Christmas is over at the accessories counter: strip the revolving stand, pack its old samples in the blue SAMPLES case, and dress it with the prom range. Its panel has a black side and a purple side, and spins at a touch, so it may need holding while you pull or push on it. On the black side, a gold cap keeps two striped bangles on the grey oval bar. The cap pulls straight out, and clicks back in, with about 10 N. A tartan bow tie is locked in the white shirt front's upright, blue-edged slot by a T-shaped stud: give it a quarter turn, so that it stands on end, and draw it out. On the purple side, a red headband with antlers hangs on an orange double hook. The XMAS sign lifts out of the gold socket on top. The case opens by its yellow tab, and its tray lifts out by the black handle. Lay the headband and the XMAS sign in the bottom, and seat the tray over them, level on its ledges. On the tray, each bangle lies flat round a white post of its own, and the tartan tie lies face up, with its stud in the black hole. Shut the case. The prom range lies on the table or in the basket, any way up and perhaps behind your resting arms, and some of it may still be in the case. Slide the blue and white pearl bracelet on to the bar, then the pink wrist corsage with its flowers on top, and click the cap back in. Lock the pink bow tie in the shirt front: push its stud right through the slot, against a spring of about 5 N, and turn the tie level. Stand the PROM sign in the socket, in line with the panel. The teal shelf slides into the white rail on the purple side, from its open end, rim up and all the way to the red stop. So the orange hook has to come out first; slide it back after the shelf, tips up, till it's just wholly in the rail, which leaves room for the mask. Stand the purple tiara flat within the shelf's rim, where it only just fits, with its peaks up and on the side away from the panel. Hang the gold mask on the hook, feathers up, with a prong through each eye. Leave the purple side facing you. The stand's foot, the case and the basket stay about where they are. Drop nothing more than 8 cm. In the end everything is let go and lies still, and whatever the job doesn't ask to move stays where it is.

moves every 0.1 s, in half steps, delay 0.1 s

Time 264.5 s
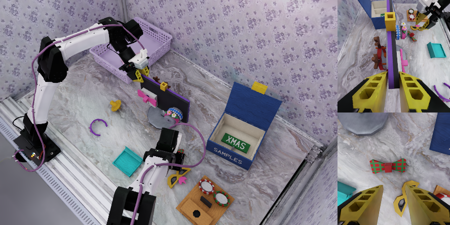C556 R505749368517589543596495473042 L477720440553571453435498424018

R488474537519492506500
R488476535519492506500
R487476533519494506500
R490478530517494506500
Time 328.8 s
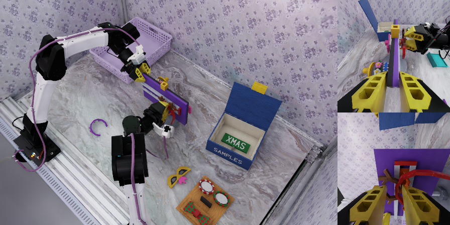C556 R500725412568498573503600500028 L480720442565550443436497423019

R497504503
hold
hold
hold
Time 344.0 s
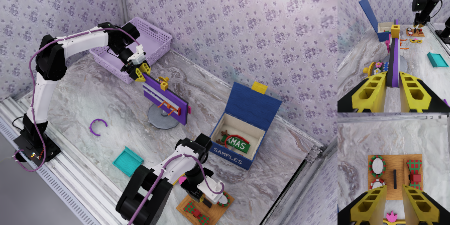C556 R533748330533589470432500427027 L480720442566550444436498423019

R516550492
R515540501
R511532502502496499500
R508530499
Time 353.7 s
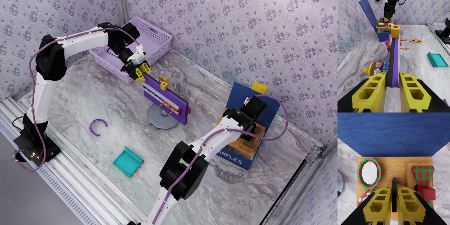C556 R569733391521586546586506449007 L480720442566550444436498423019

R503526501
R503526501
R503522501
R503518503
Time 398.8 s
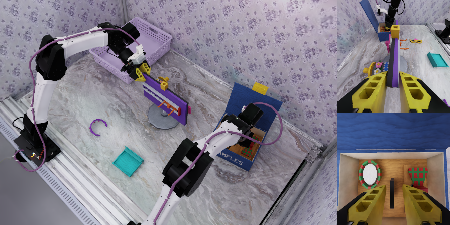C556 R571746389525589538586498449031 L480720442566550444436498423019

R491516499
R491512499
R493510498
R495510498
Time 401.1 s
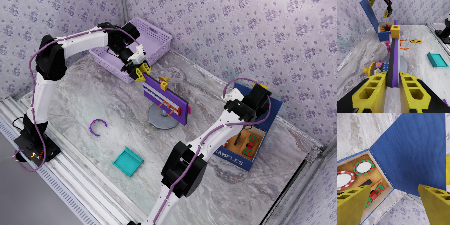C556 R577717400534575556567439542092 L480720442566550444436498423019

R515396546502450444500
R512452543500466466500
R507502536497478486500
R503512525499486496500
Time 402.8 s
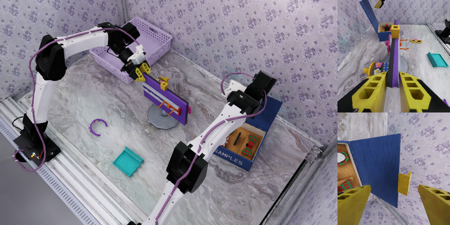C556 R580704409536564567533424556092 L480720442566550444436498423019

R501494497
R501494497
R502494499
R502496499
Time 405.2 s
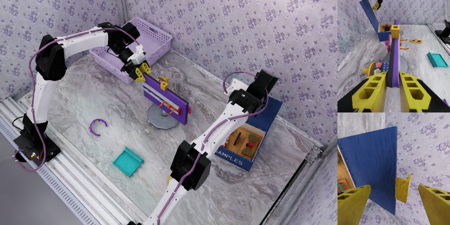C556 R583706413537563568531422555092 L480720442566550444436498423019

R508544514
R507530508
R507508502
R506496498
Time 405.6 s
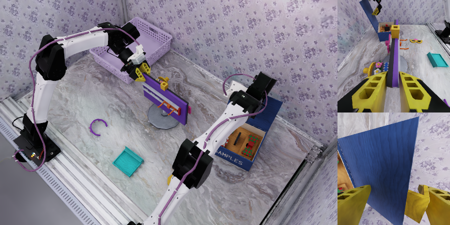C556 R584712415536565567533424556092 L480720442566550444436498423019

R503496497
R501496497
R501496497
hold
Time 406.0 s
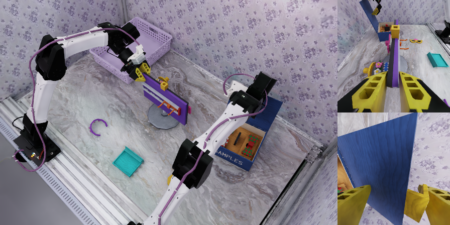C556 R584712415536565567533424556092 L480720442566550444436498423019

hold
R494498485496500501500
R487498473493500505500
R483492461491500505500
R478480453491500505500
R471468447491500505488
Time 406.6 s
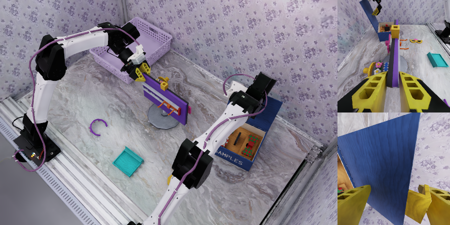C556 R584712415537565567533424556093 L480720442566550444436498423019

R468456444494498502488
R465454436494498502474
R463456431496498501480
R461462427499498498489
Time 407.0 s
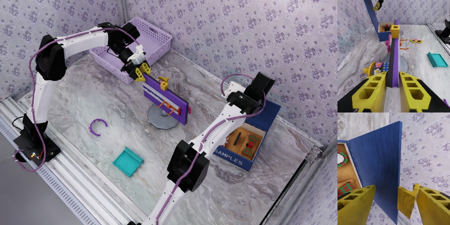C556 R581707410537565566534424556068 L480720442566550444436498423019

R464472428
R467474429506496493489
R468476433510494492489
R468484433515494488487
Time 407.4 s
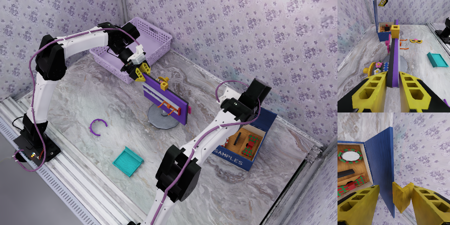C556 R575705400538565566534424556055 L480720442566550444436498423019

R469488437517494487492
R472494442521494483491
R474494448525494482495
R475498452528492479494
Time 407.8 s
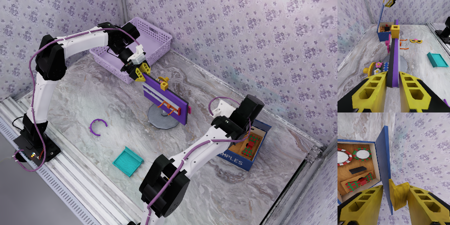C556 R570708390540560569531420551042 L480720442566550444436498423019

R476494454531492475500
R475490458536492471500
R476486460540492465500
R478486464545492461494
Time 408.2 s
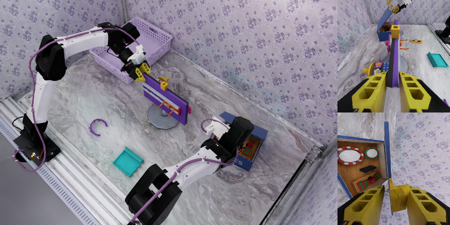C556 R565716382543550575526413543037 L480720442566550444436498423019

R479486463549492460494
R478516465543494467500
R478544464537494473500
R482556475529494480500
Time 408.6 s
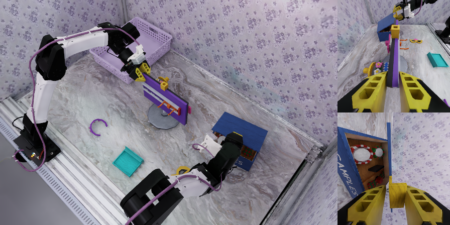C556 R561727374548530582514405527032 L480720442566550444436498423019

R487566482522496490500
R489550489515496494500
R490538491511496496500
R493514492509496495500
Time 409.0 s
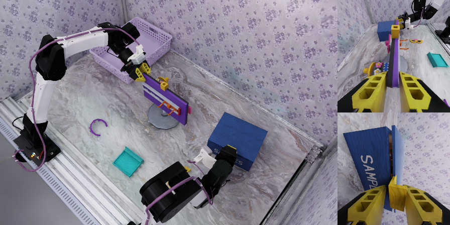C556 R559741372548527583514404523032 L480720442566550444436498423019

R493504492507496495500
R492502490
R492502490
R492506490
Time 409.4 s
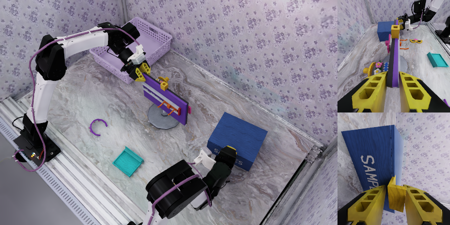C556 R559741372548524584512403521032 L480720442566550444436498423019

R492506490
R493506492
R495504498
R496504500
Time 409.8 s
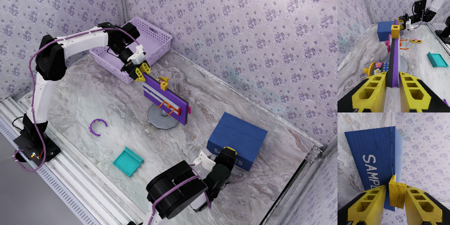C556 R559741371548523585511403520032 L480720442566550444436498423019

R497506499
R499506498
R499506498
R499504498
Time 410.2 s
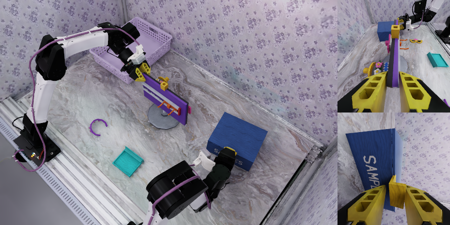C556 R559741371547523585511403519032 L480720442566550444436498423019

R499506498
R499506498
R499506498
R499504498
R499504498
R499504498
R499504498
R499504498
R499504498
R499504498
R499504498
R499504498
R500504500
R500504500
R500498500498500501540 L500500500500500500521
R500492500500500500540 L500500500500502500521
R503484501503500497524 L481494524500494506511
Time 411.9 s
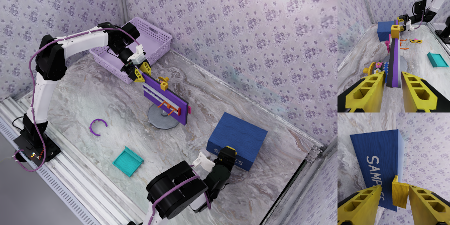C556 R558743370547525585514403521061 L480720442566550444436498423034

R507472506506500493500 L465486548501488515500
R507470508505500492500 L457474555510466531540
R507468508507500491500 L453472550515446550540
R492474490503498497500 L471454496522422562524
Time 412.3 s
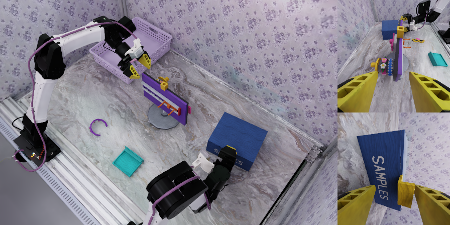C556 R558744370546527584515404522074 L475717449566558453446494416078

R476482471501496502500 L494416457534406562505
R453506456491494521500 L540386431540392536500
R439524457484492536500 L576378437542380510500
R420520488477482558500 L580422450529368480500
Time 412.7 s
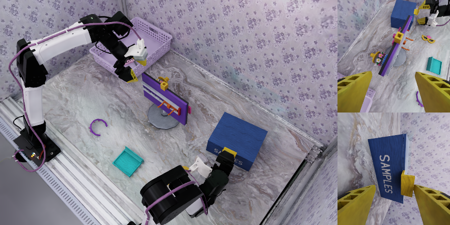C556 R554745364545532584521405525074 L477703434560578483475498403083

R408506518474474572500 L574462463518360459500
R408458556476468578492 L548512469510360443500
R408418584478462581492 L536524471510364426500
R401410589474462585495 L530538467511380421500
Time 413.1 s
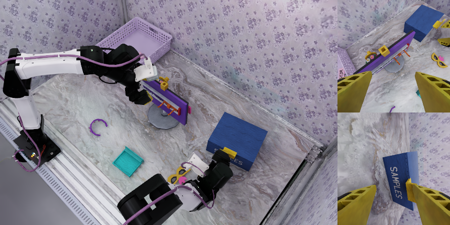C556 R544740370520553582546421540067 L484710412561575527530509405083

R395420579468466589500 L534540459514394418500
R392444565462470592500 L546530474513416429500
R394462558456472592500 L553542488512434442500
R397466550456476587500 L544530526510450460500
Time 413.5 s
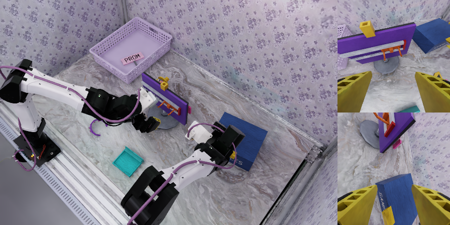C556 R536725385487564576563446556067 L489723399562559551561504421083

R403456548458480580500 L528512551509460469500
R410452545461482573500 L517488549510472475500
R416452543463484566500 L512480543509478477500
R424458537468486557500 L508486533509482484500
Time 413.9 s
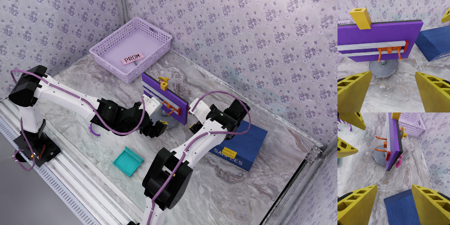C556 R529719395464568565569473567067 L492727402561555557568500427083

R431464533471486552500 L504490526508484486500
R443468530481488539500 L504492526508484488500
R455472534488490530500 L502494527508484488500
R458480518491492523500 L500496523507486491500
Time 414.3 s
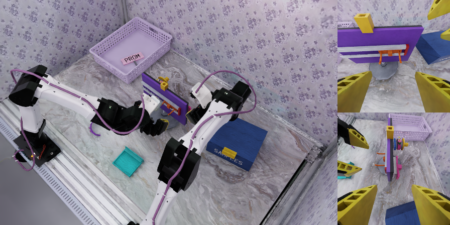C556 R526714404450566556569491572067 L492726403562552559570499428083

R462484508494494517500 L499498520506488493500
R463490497495494515500 L500496511503492497500
R468490499498494511500 L500496504
R471488503500494511500
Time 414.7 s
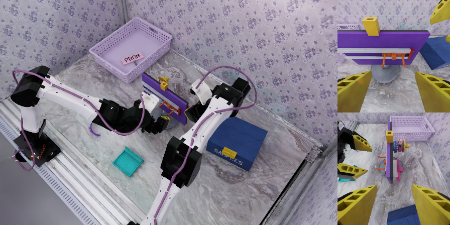C556 R524714405447566554569496572067 L492725406560549564574498432083

R472488504500494511500
R476490505501494508500
R484496504500496506500
R494500500
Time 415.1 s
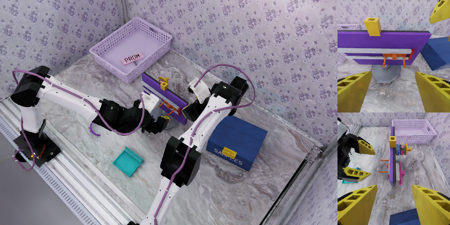C556 R521712405444564553568499574067 L492725406560548564574498433083

hold
hold
hold
hold
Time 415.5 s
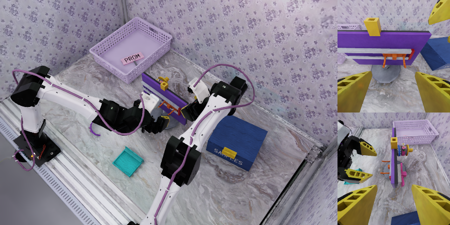C556 R520712405442563552567501574067 L492725406560548564574498433083

R498510516506502498500
R492520531507502497500
R481530533506502498500
R470524533506500498500
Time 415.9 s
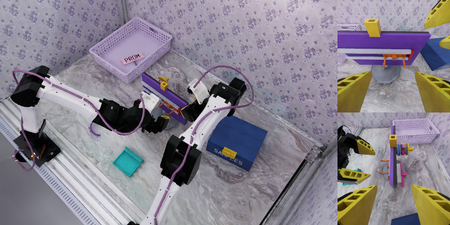C556 R519717407442563551567502574067 L492725406559548564574498433083

R471516524
R477502517507502497500
R489484511509502495480
R497468508512502493480
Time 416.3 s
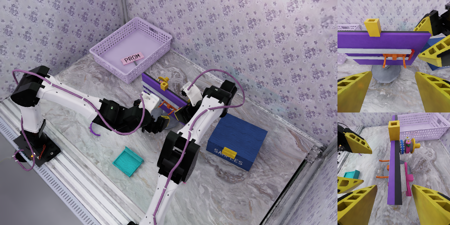C556 R514724410439563549566507575062 L492725406559549564574498433083

R500462506512502491489
R500462504512502491500
R499462503510502494500
R499462503510502492500
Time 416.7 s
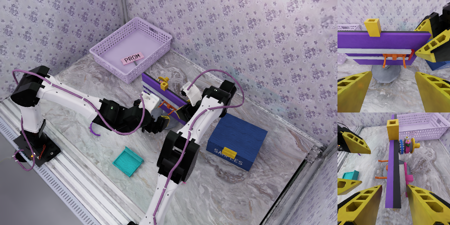C556 R514724410440563549567506574047 L492725406559549564574498433083

R498466501510502494487
R498478501507500495487
R500494500503500497493
R503506501
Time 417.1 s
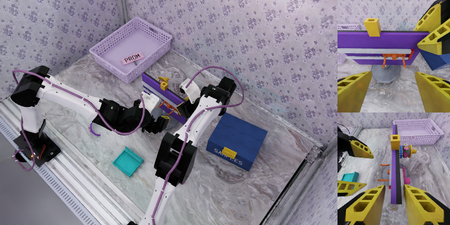C556 R514718410442562553567500574034 L492725406559549564574498433083

R503510501
R502510499
R500510500496500501491
R502510499496500501491
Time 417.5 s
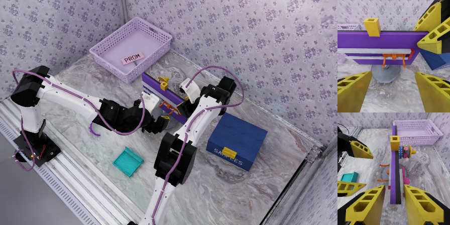C556 R514718410442562553567500574030 L492725406559549564574498433083

R502510499496500501495
R502508499
R503508501
R503508501
R503508501498500501492 L504500499499502498500
R503508501498500501492 L505498496499504498500
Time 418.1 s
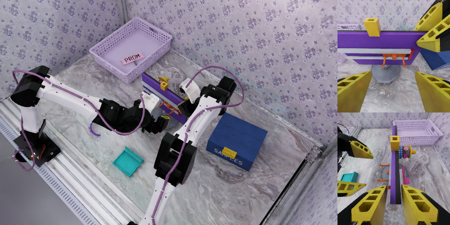C556 R514718410442562553567500574024 L492725406559549564574498433083

R503508501 L519508512
R503506501 L533516526
L540522536502500499500
L538522539
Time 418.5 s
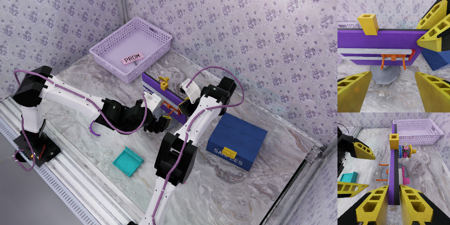C556 R514719411442562553567500574019 L495729409558550564574498433083

L532510527
L526502518
L524496512502502495500
L521496511
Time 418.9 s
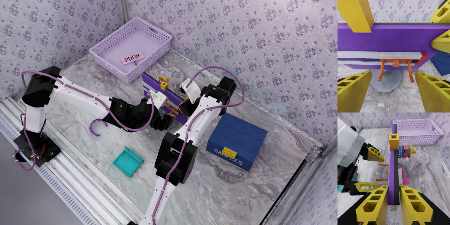C556 R514719411442562552567501574019 L498732413557551564575499434083

L515496507
L510496505
L510494503
L510494503
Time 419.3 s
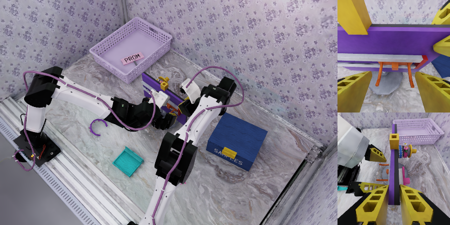C556 R514719410442562552567501574018 L499732414558551564575499434083

L510494503
L509494501
L507494502
L504496500
hold
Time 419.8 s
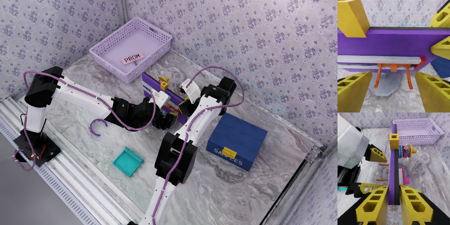C556 R514719410442562552567501574018 L500731414559549564574498433083

hold
hold
hold
hold
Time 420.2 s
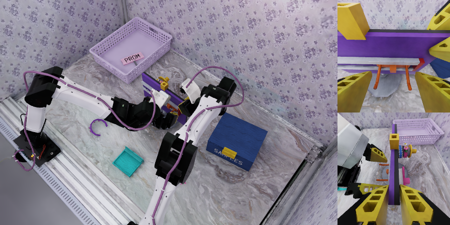C556 R514719410442562552567501574018 L500731414559549564574498433083

L496502501502490499483
L494502500504480499483
L494500502505478496491
L489498504505480496500
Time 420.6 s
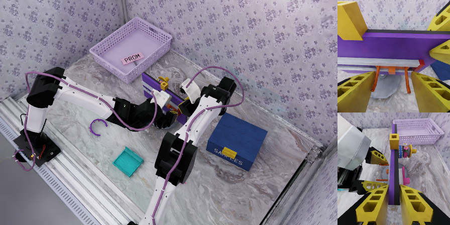C556 R514719410442562552567501574018 L502731415557548567577497436066

L473498513504486499500
L463498521504490500500
L452500527504492500500
L446496531504492500500
